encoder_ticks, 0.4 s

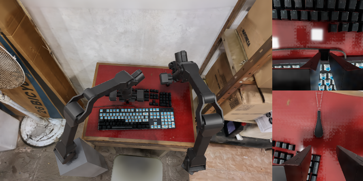R joints -42 112 91 -48 0 0, 444 -219 107, 35 8 -93, 21 -98 -1, 37. L joints 17 123 99 -66 -1 -45, 311 38 59, 2 0 -100, 6 -100 0, 11. Camera -83 -33 933, 47 3 -88, 8 -100 1
1572,3323,3083,1500,2043,2044,37,2247,3442,3175,1301,2037,1540,11

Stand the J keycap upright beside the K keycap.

1572,3323,3083,1500,2043,2044,38,2290,3537,3303,1258,2041,1600,6
